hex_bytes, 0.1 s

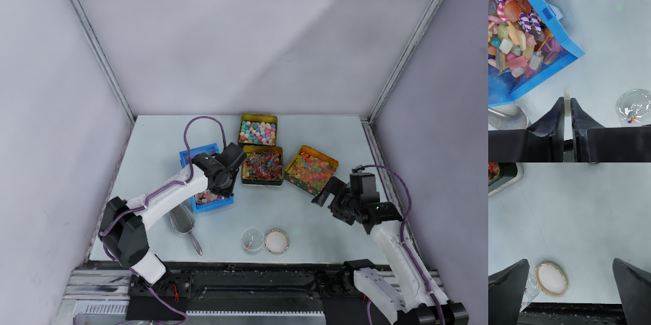R 269 816 380, -19 79 59, 83 45 -34, 84. L -71 804 427, 7 91 41, 96 5 -27, 5. Camera 951, 0 83 56, 100 0 0

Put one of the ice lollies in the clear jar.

8008008008008008000007AE88B8027EC7F7848FFF
